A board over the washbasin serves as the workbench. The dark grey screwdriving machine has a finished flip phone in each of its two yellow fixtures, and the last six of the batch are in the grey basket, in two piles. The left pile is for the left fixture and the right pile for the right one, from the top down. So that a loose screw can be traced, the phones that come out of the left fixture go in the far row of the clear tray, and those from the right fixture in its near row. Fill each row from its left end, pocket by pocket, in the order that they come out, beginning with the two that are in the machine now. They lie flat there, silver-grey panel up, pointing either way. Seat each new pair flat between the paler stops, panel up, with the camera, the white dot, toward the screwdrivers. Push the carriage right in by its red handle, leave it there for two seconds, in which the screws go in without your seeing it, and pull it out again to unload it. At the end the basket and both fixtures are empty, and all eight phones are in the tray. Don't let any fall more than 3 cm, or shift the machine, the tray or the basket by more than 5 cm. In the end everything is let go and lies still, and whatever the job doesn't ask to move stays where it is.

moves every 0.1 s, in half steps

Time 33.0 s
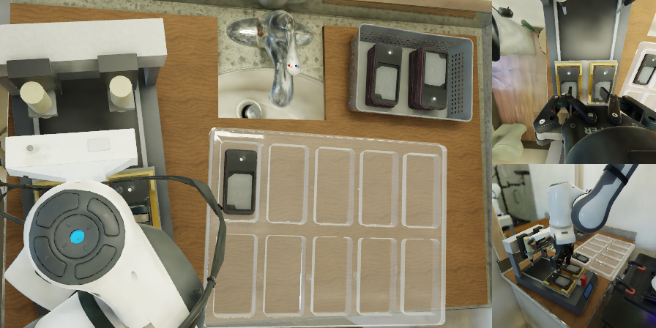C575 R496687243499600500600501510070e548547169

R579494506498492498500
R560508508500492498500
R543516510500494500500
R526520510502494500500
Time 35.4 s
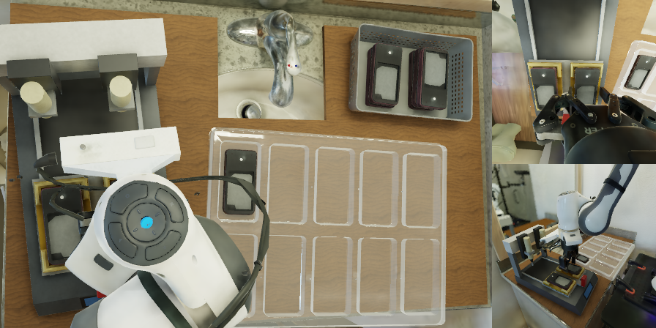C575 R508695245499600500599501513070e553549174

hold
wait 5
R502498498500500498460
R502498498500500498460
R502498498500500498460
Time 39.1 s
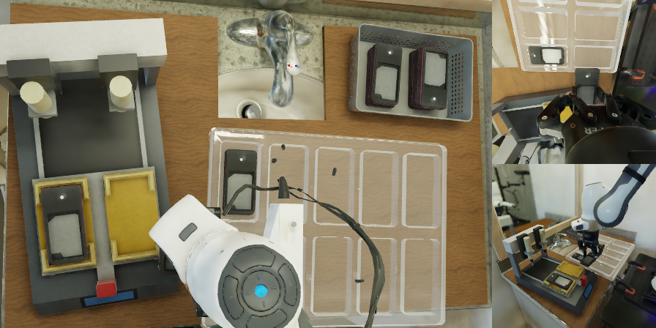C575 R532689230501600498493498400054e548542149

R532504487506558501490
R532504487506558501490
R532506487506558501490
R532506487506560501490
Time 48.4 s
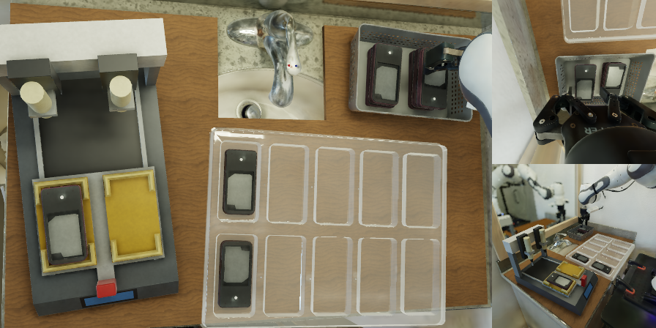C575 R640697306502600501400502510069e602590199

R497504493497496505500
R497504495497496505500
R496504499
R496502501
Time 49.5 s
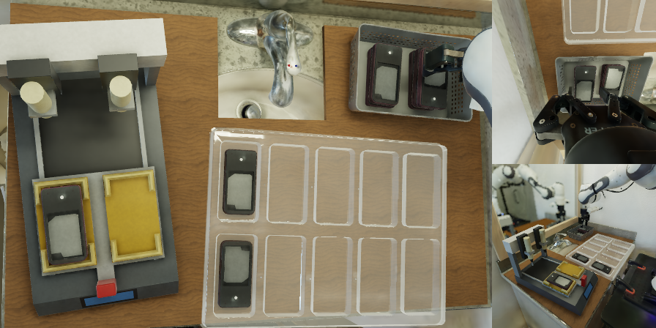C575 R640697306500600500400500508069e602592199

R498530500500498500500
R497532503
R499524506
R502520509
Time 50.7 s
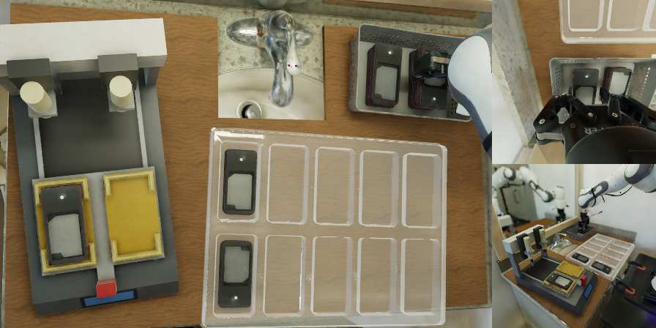C575 R639705305498600499400498506069e602595201

R506502508
R504502501
hold
hold
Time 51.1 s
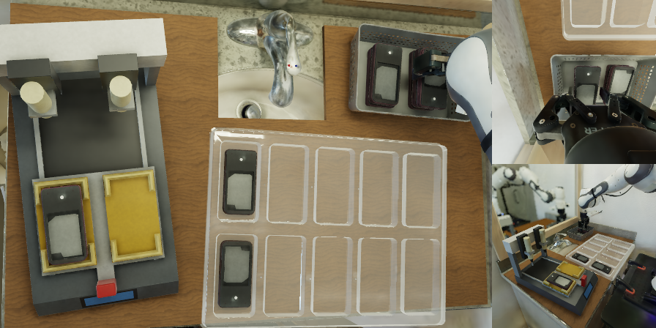C575 R640705307500600500400500506069e602596201

R499502496
R499500496
R499500496
R498498498
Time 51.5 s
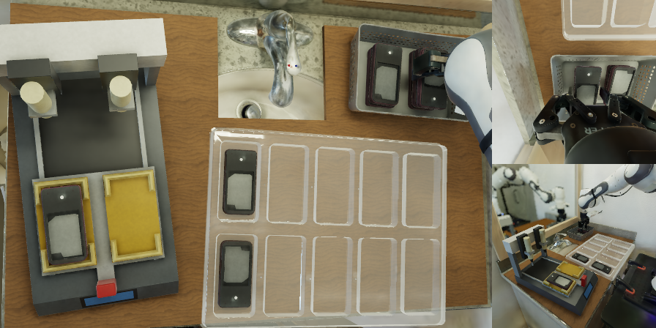C575 R640706306500600500400500506069e602596201

R498498498
hold
hold
R498498498500500502460
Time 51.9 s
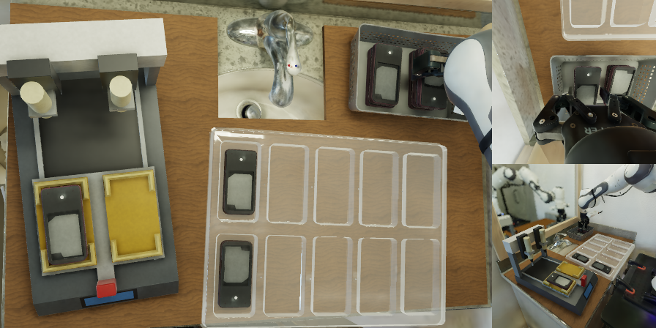C575 R640706306500600500400500507068e602596201

R498498498500498502460
R498498498500498502460
R498496498500498502460
R498468498500498502460
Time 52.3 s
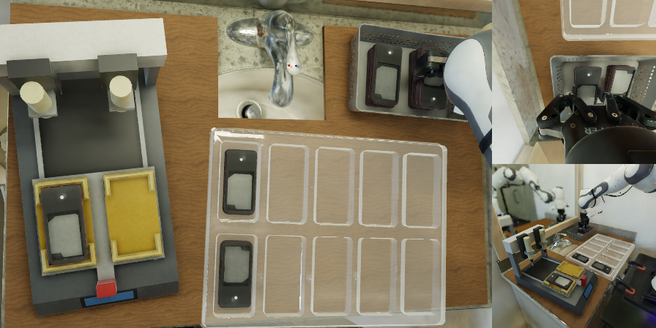C575 R640706306500600500400500507055e602595201

R498442498500498502460
R497414495498484502460
R492394492498470502490
R478392481497456503490
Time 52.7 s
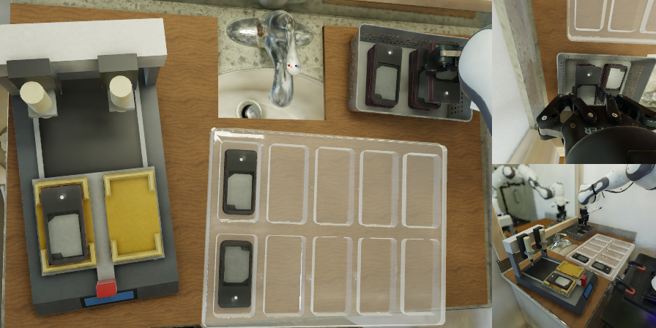C575 R640696307501600501400501499055e601591199

R468400470497446503490
R451420454497442503490
R441436443495440503490
R429454433496440501490
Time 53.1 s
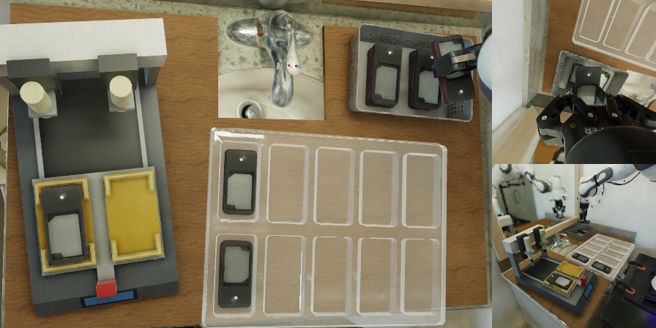C575 R634684304500600501404500473055e600581194

R424466429496438499490
R422478429498438500490
R421484431500438500490
R423488431502438500490e469426446
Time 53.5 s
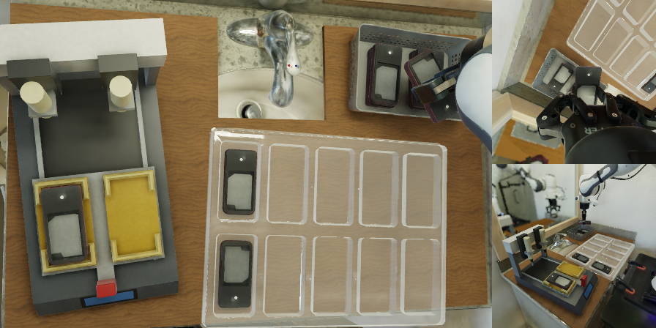C575 R622682296499600499416499446055e598572187

R425488434502438498490e465430447
R425486434502440498490
R420484437504440501490
R422482437504440501490
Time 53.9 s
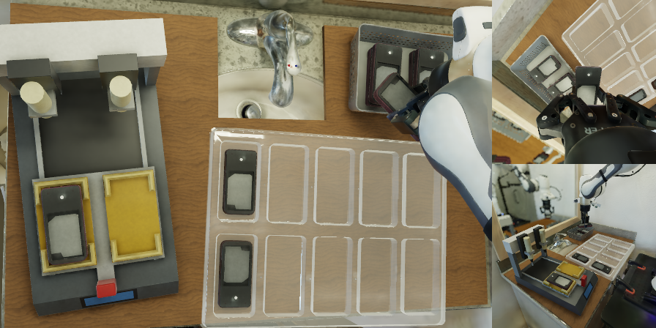C575 R612683288500600498433499426055e594565182

R424482439504440501490
R425480442504440501490
R425480444504440501490
R424480446504442501490
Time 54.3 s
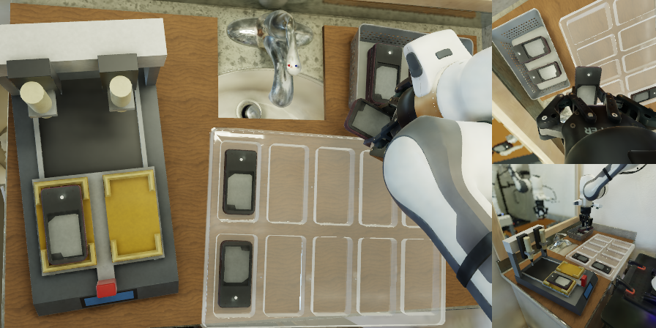C575 R598683278501600498461498408055e590558176

R424480448504442501490
R423478450505442503490
R425478452505440503490
R426476454506440501490
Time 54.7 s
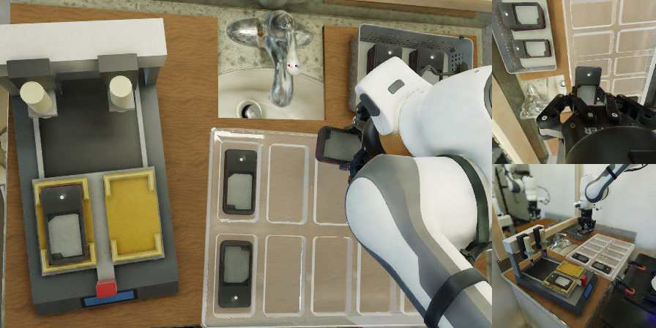C575 R586683269500600497490497401055e584553170

R426476456506442501490
R423476460506442501490
R425476462506442499490
R424478466506442499490e412466463
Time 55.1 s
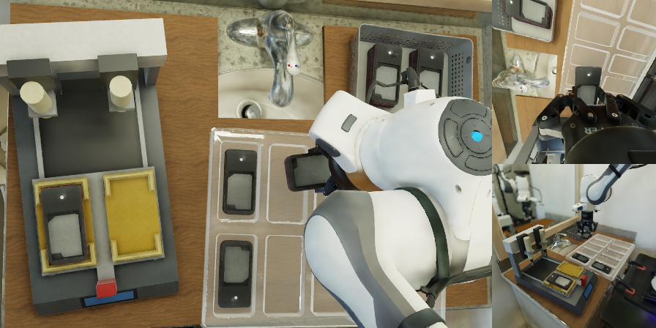C575 R574683261499600497518497402055e577548166

R425478469506440499490
R424478474506440499490
R421476478507440497490
R420476484509440498490
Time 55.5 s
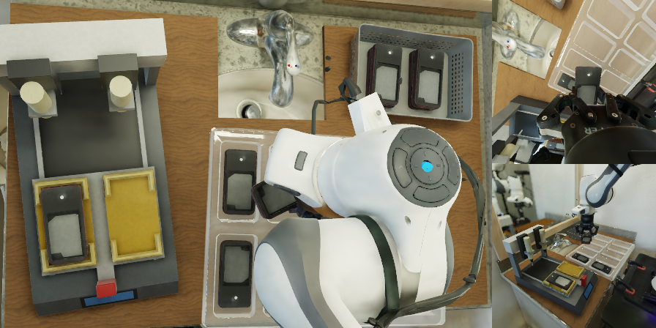C575 R561683253498600496546497411055e566545162

R419478486509440498490
R420478490509440498490
R417480493509440498490
R410480500509440498490
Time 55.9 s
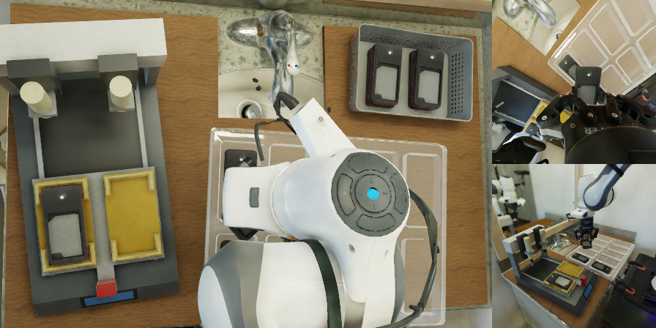C575 R550683248500600496569498428055e554543158

R403480504508438500490
R398480507508438502490
R393482510507438504490
R390482514507438504490
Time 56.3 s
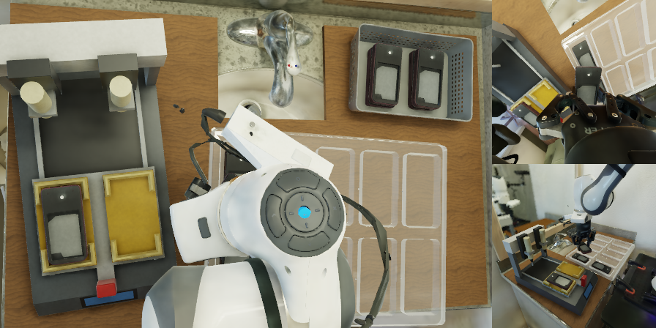C575 R538683245502600497587497451055e548543156

R386484515507438506490
R386486515507438506490
R383488516505438507490
R381496516504438509490
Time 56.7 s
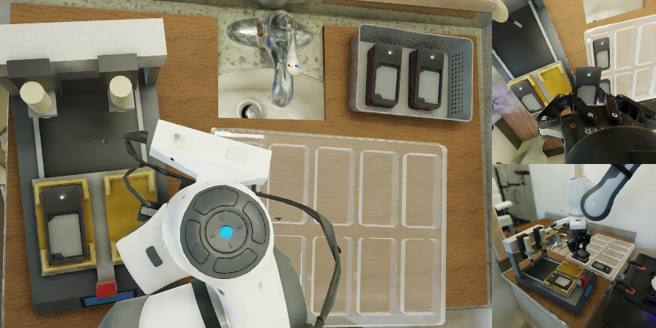C575 R526684242506600499598494479055e548543156

R383500518501442513490e581514568
R396498523500458516490e575516566
R412506527500466516490
R428512529501472515490
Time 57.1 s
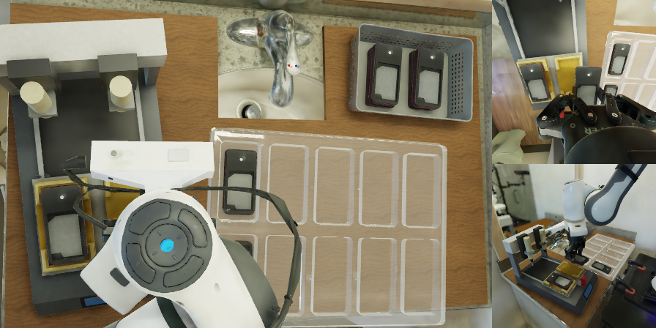C575 R516687241506600499600494502055e555545163

R436514528501476513490
R440514527499480512490
R446506529501486513490e546526558
R454502532502492511490
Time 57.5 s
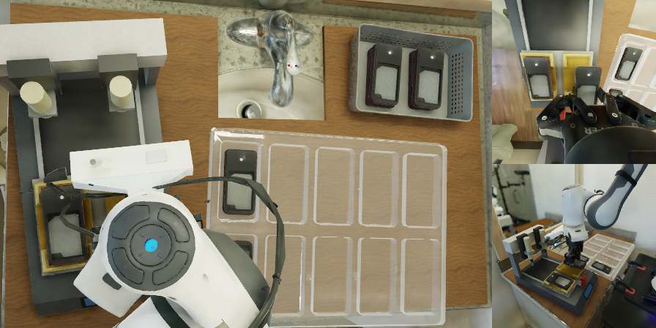C575 R513691240504600499599496513055e560547169

R459502534502498511490
R465502535502500509490
R466504533502500509490
R466506533504500509490
